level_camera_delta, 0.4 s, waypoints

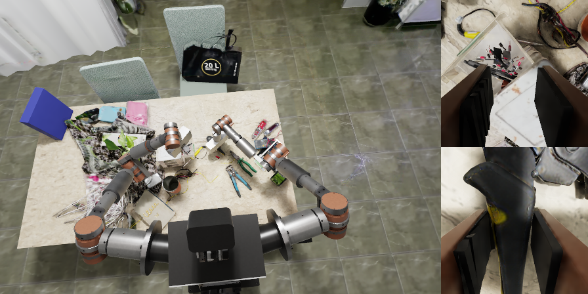R -30 1328 463, 0 100 0, 72 0 70, 25. L -212 1123 384, 1 100 0, -57 0 -82, 27. Camera 1348, -1 94 33, 100 1 0

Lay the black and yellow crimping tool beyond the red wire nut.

R497500500500500501483 L502497502501500500501
